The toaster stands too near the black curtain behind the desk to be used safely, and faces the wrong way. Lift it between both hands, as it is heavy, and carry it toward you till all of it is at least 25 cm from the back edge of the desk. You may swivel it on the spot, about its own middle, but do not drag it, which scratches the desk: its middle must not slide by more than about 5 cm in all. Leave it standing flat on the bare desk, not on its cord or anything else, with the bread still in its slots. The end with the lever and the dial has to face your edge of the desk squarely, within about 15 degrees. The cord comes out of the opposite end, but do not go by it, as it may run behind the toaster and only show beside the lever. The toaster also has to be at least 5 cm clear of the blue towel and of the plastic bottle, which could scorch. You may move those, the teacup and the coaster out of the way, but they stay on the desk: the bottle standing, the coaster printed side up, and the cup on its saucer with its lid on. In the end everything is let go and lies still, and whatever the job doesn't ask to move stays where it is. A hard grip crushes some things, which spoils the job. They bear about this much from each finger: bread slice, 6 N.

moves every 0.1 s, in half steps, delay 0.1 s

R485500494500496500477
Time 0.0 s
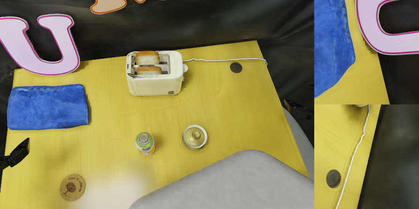C568 R613662328457556571586502550093e592656222 L395663294519558579597501477092e438652189

R471500491500490500477
R432500478500478498481e519494460
R403500467498468498492e526490447
R384504455496460496500
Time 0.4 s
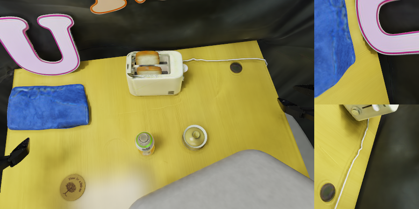C568 R601661324449556565579501562070e594655218 L395663294519558579597501477092e438652189

R374502456498458498500
R370500457498458498500e528486465
R368500457498458498500e542482470
R370502453498456496500
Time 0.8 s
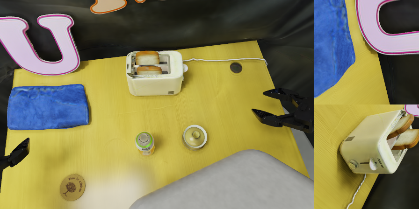C568 R576660316433558547557500582070e599653212 L395663294519558579597501477092e438652189

R368502455498456498500
R368500455498456498500e544486519
R368496457500456498500e552482536
R372498456500456496500
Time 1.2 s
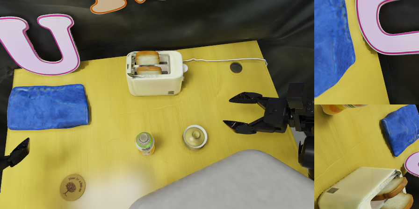C568 R552660308424559527534500594070e604651214 L395663294519558579597501477092e438652189

R370496457500456498500
R368496459500456498500
R370496459500456496500e505492603
R387496465500460496500e499490599
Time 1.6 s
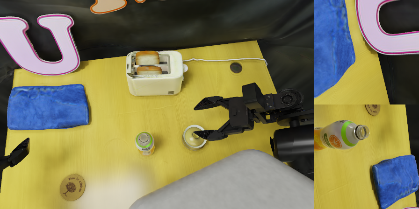C568 R523660299420560500500500600070e607650229 L395663294519558579597501477092e438652189

R407496472500466498500
R436498481500478500500
R457498485500486500500
R481500494500494498500e503492525
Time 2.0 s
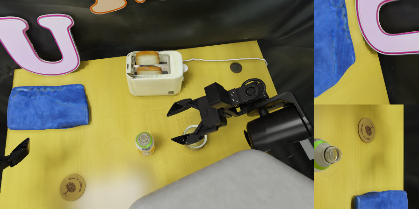C568 R510659295422561487483500599070e606649242 L395663294519558579597501477092e438652189

R492500497e508492515
hold
hold
hold
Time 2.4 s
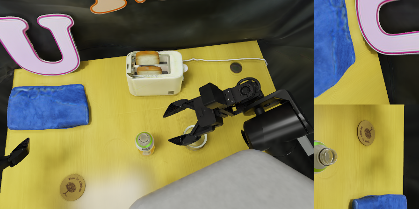C568 R508659294423562486482500598070e606648244 L395663294519558579597501477092e438652189

hold
R478518496500498500495
R457538491500498500495
R441550483498500500489
R438552481498500500491
R444548480498498502488
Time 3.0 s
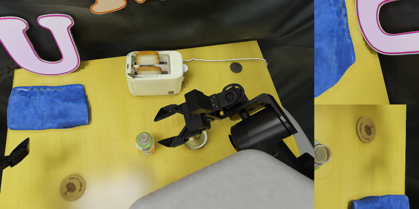C568 R498668293423562486482499598060e601650243 L395663294519558579597501477092e438652189

R452544481498498502492
R467532486498500500495
R477522489
R488510497500500500487
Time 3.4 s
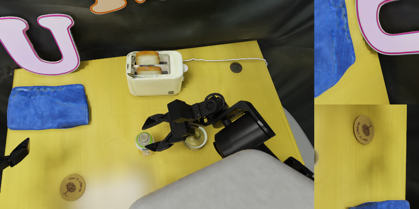C568 R490674290422561486482500598053e597652242 L395663294519558579597501477092e438652189

R496504498500500500494
R498500500500500500487
R498500498500500500487
R498500498500500500487
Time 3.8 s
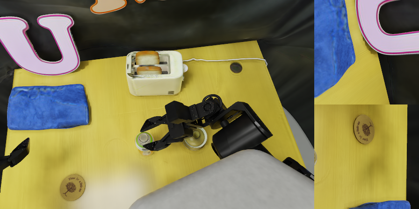C568 R490675290423562485482500598039e596652242 L395663294519558579597501477092e438652189

R500500500500500500487
R500500500500500500487
R500500500500500500487
R500502500500500500487
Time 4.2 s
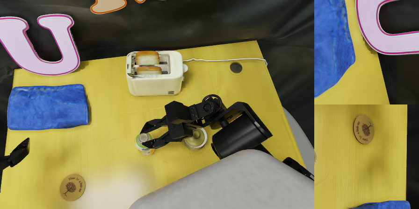C568 R490675290422561486482500598028e596652242 L395663294519558579597501477092e438652189

R500502500500500500494
R500502500500500500494
R500490500500500500494
R500478500500500500504
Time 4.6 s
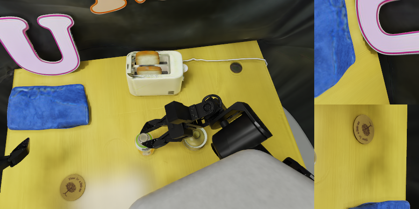C568 R490674290423562486482500598028e596652242 L395663294519558579597501477092e438652189

R500460500
R498452502
R496468502
R496486502
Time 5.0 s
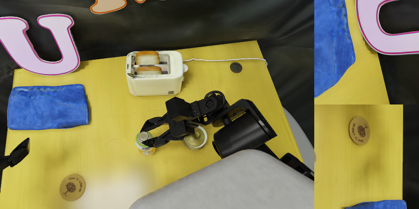C568 R490668290422562486482500598028e596652244 L395663294519558579597501477092e438652189

hold
hold
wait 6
R509498491
R516496484
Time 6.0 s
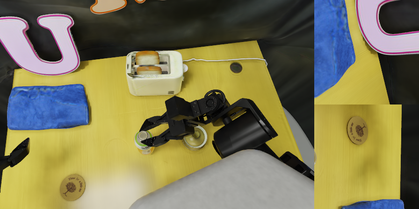C568 R490667289422561486481499598028e597652243 L395663294519558579597501477092e438652189

R540502468498504500500
R559502456498508500500
R585504443498510498500
R599504439500508500500
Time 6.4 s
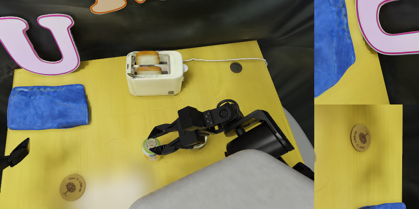C568 R501666281422561488485500599028e605650232 L395663294519558579597501477092e438652189

R611506444500510500500
R618508453498512498500
R622506467498512498500
R627508478498512498500
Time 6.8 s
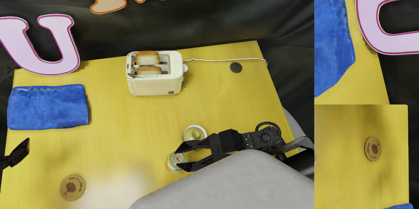C568 R519666272421560492489499599028e617643211 L395663294519558579597501477092e438652189

R631510494498512496500
R632510505496512496500e497462421
R628508524498514496500e497476455
R625506538498514498500
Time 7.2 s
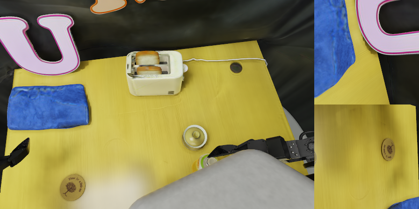C568 R544666271421561496495500600028e620634192 L395663294519558579597501477092e438652189

R621508552500512498500
R614510565500512498500
R589512564500510498500e544482539
R570514558502508498500e548476540
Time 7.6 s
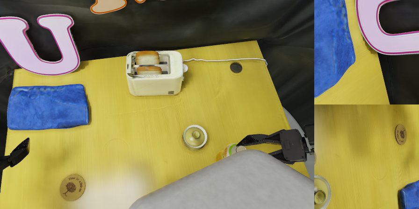C568 R566668281421561502503500600028e622633194 L395663294519558579597501477092e438652189

R546518537
R527520525
R511518513
R504520504e516486504
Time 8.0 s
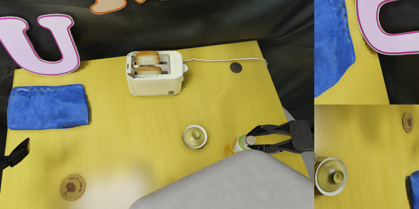C568 R574671287421561504505500600028e628630199 L395663294519558579597501477092e438652189

R502518502e518482502
R503518494
R500510496498500500536
R502504498498502500536
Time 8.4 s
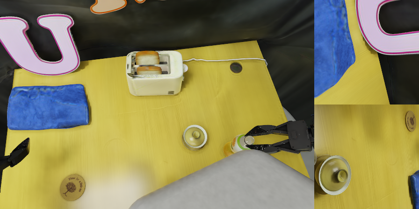C568 R574674288421561504505500600034e630629199 L395663294519558579597501477092e438652189

R502502500500502500529
R502502500500500500512
hold
hold
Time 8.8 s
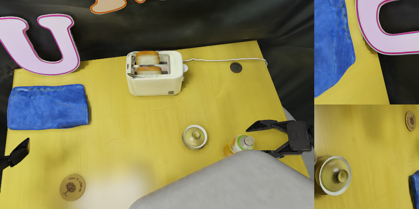C568 R575674288421561504506500600063e630629199 L395663294519558579597501477092e438652189

hold
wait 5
R506494499 L507502509500500496468
R514486498 L516504520499502494468
R536468498 L535508546500506486473
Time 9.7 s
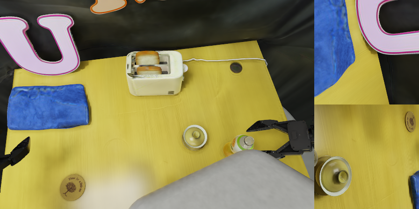C568 R575674288421561504505500600063e630628199 L396663295520558579597499477081e438652191

R550452500 L551512566498508478487
R560438521511496495500e533464512 L564514579499508472500
R560428541521492494500e539460526 L569512586499510472500
R522450575531486491505 L571514588499510470500e486498569
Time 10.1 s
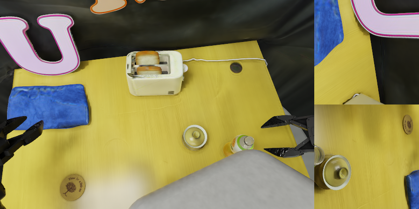C568 R584663289421562505502496600063e634624202 L406666308533555577594483472061e436653201

R481476601537482490505 L571514588499510470500e490496569
R446496609537480490507 L567516586497510472500
R432510607535480492505 L569514588497510470500
R424518602533480492506 L571512588499508470500
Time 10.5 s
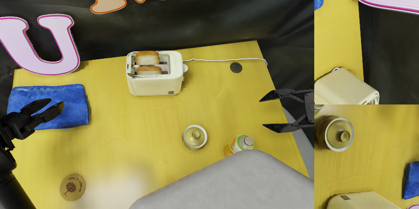C568 R578659312425565512487467594070e639623220 L421670327551546573585460466061e435652217

R422522602533482492500 L571514586499508470500
R421522600533482492505 L573512587497510470500
R420522602533480492500 L571514586497510470500
R420518606535480492500 L571512588499510470500
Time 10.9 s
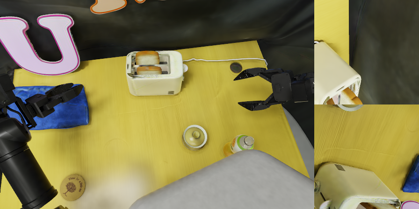C568 R563665333428567519472447580075e635625240 L435673345564534569572443461061e438648233

R419514610537480494500 L571514586498508468500e498460576
R435504595533482494500 L562512575497508472500e493458568
R451498581529486495500 L548516560496508479500
R470494555521490496500 L534506542500504486500
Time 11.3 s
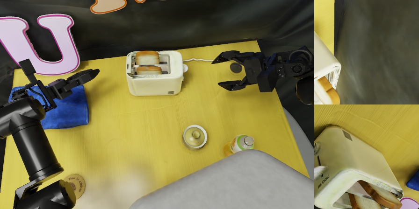C568 R551668349428565524460433563076e625630255 L447676358572523565559431459061e438642246

R482496534512494497500 L525500529499502490500
R492496517506498499500 L511502513
R495498506 L506498505
hold
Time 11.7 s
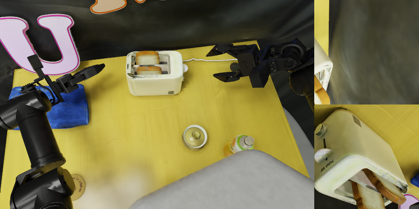C568 R548668355429565527457429556076e620630261 L450676363574519564554427459061e438638252

hold
hold
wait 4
R478512502502502498500 L521508508498502500500
R456524501502504496500 L544514517498504500500
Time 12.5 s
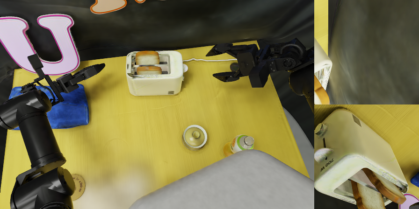C568 R547668356429565527457429556076e619631262 L451677363574519564554427459061e439638253

R431538504 L569512530
R424548516 L578510539
R429542522 L576508537
R439534521 L567506532e514484522
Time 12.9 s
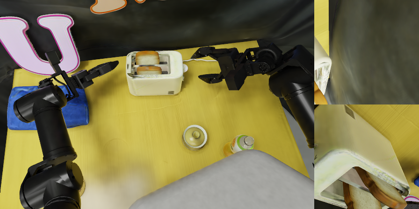C568 R533677359430566528457429556076e611635264 L466680370575519563553426458061e444636257

R456526517 L548504523e502484516
R466522512 L534510516
R477516511 L523504513
R479514510 L521498510
